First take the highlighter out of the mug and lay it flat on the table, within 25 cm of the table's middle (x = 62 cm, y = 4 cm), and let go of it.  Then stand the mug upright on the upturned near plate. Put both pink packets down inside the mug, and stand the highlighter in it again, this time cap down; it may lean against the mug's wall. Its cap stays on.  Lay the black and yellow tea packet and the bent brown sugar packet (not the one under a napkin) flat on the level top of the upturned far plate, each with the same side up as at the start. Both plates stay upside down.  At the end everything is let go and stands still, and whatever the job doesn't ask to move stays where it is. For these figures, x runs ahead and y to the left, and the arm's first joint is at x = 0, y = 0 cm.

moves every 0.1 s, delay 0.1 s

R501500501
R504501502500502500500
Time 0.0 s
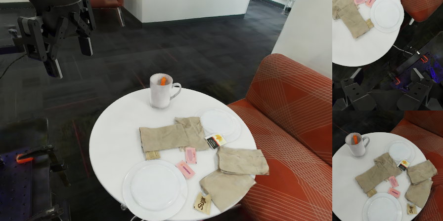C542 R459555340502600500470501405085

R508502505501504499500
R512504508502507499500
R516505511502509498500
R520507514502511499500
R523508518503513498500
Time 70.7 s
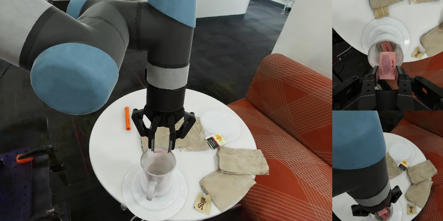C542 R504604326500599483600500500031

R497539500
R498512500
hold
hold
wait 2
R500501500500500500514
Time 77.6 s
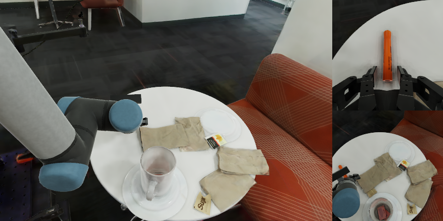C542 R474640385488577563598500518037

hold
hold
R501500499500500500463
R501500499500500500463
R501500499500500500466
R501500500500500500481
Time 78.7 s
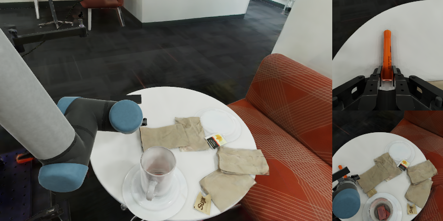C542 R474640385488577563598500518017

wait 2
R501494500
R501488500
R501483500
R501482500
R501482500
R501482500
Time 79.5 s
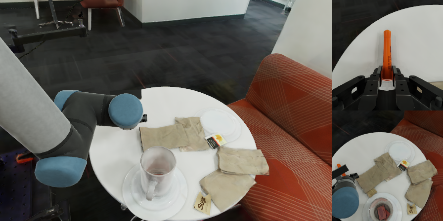C542 R474634385488576563598501518017

R501482500
R501485500
R501491500
R501496500
hold
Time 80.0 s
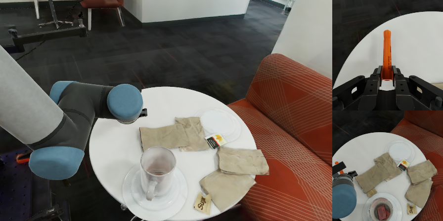C542 R474629385488576563598501518017

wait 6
R501500498498501500490
R505500492494501502490
R511499483489503504490
R516496473483504505490
R519491464478505506490
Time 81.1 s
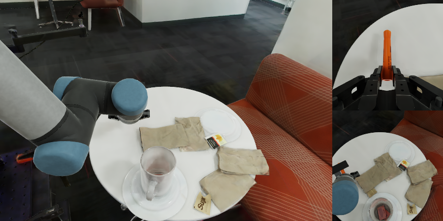C542 R478629380487583554599506514017

R520483455473506506490
R521473448471507506490
R519462443468508505490
R518451440468509504490
R514442440467509502490
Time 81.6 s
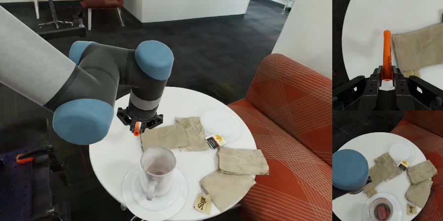C542 R487616356483598513598517497017

R511435441469508501490
R507433445471507500490
R504434451474506499490
R502441460478504497490
R500453471484503497490
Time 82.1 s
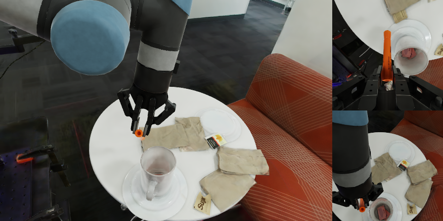C542 R491587331484594471597511480017

R500470483490502498490
R499486494496501500490
R500497499
hold
hold
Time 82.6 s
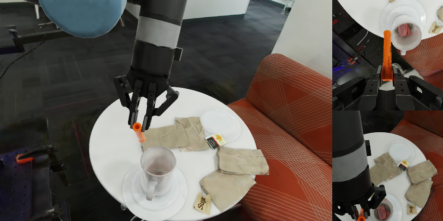C542 R491579327484592464597508477017

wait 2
R511501498495501499490
R533501492487502497490
R543501491484502496490
R529502494489501498490
R509502499496500499490
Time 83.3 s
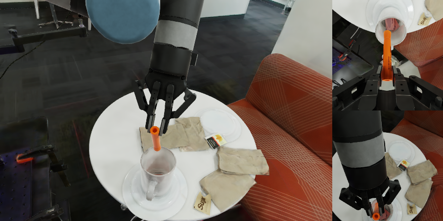C542 R502579324487586451597500475017

hold
hold
hold
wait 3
R501510500
R504533501
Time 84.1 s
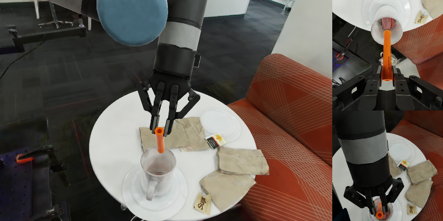C542 R502580324487586450597500475017

R505561501
R502577500
R497575499
R495554499
R496527499
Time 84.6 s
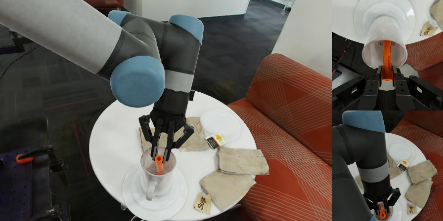C542 R503608324488586450597499475017

R498507499
hold
hold
hold
R500501500500501501514
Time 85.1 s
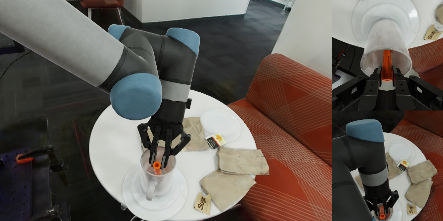C542 R503610324487586450597500475017

R500501500500501501510
R500500500500500500510
hold
hold
hold
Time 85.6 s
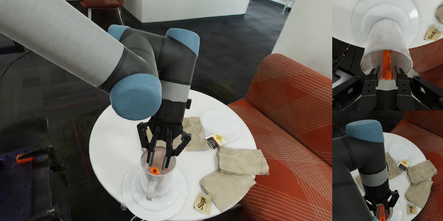C542 R502610324487586450597500475027

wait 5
R500494500
R500488500
R500483500
R501483500
R501482500
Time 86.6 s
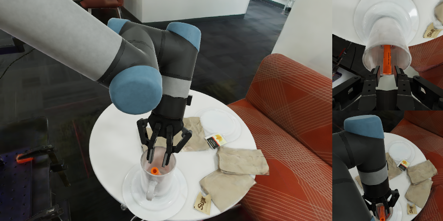C542 R502606324487586450597500475027

R501484500
R500489500
R500495500
hold
hold
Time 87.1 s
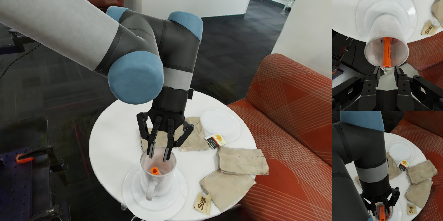C542 R502601324487586450597500475027

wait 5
R514502511505506497500
R543504535514519492500
R569504558522531488500
R564503555520529490500
R534503530511516495500
R509503508503504499500
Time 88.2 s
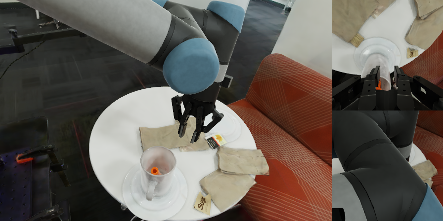C542 R524602343487596477583498445027

R500503499
R500503499
R499503499
R499503499
R499502499
R500502500
hold
R507508506502503500500
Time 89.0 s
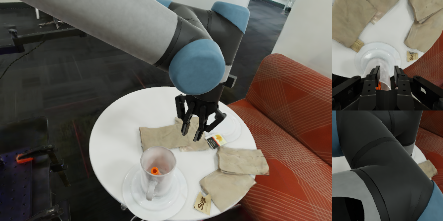C542 R523603343487596477583498445027

R526524522508512498500
R549546543516522496500
R565563559522530496500
R568569563524532497500
R558562556522529500500
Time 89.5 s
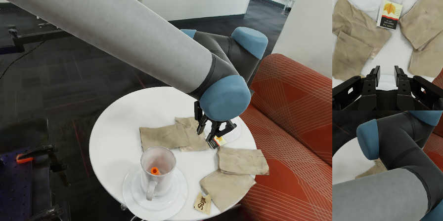C542 R543622361487599505561511422027

R539543538515520501500
R518520518507509501500
R505504505
hold
hold
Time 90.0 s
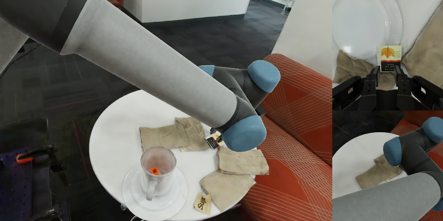C542 R553633371488597519547523415027

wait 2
R505501504501500500533
R510503507501500500533
R513505509501499500531
R511505508500499500518
R509505508500499500505
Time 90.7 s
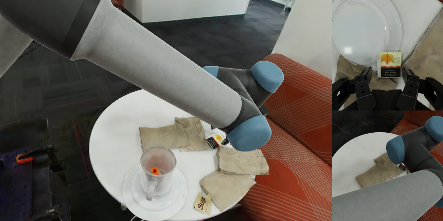C542 R557634373489597520548523415060

R508505507
R507505507
R506505506
R506505506
R505505506501500501500
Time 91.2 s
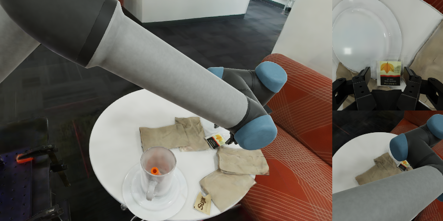C542 R560636375489597520548523415060

R505504506
R504504505
R504504504
R501505503
R500505503
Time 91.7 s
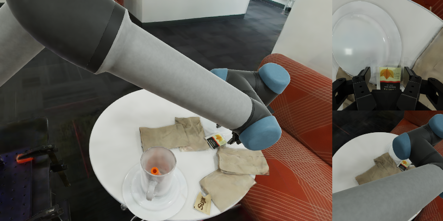C542 R562637376488597521547524415060

R499505502
R499506502
R499506502
R498506502
R498506502
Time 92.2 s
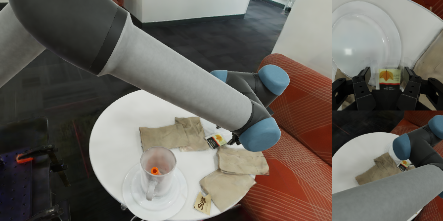C542 R563638376488597521547524415060

R498505502
R499506502
R499505502
R498506502
R498505502
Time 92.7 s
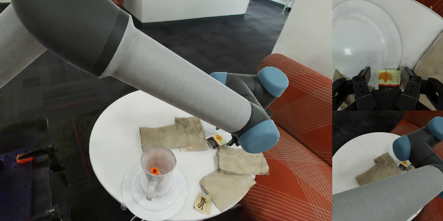C542 R562639376488597521547524415060

R499506502
R499506502
R499505502
R498503502
R498503502
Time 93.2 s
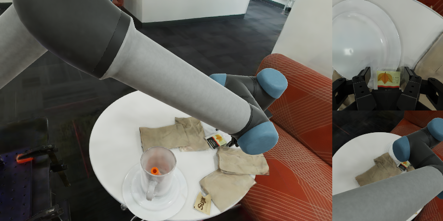C542 R562640376488597521547524415060

R498503502
R499502502
hold
hold
hold
